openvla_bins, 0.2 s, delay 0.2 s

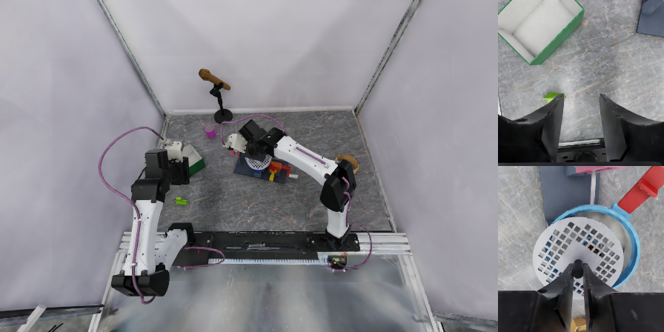R 32 -45 926, -27 9 96, 24 -96 16, 11. L -256 30 844, 11 -27 96, 99 7 -9, 39. Camera 971, -5 -50 -87

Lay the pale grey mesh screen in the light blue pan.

127 128 128 127 128 128 0 128 128 128 128 128 128 121
